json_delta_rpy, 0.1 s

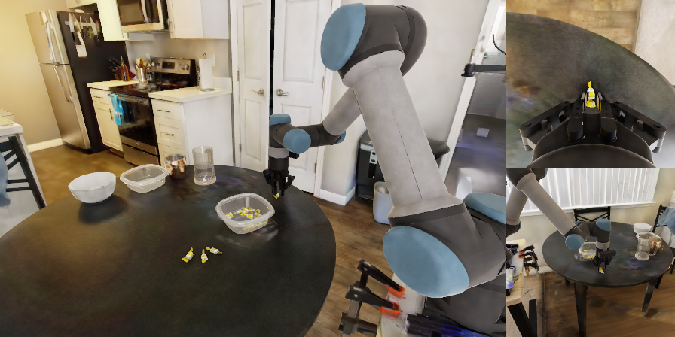R 591 -253 25, 0 0 -100, -100 3 0, 22. Camera 129 582 551, 52 -75 -41, -82 -57 -1

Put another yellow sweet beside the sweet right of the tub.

{"arm": {"position": {"x": 0.1, "y": 0.9, "z": 13.0}, "rotation": {"roll": 0.0, "pitch": -0.2, "yaw": 0.3}}}
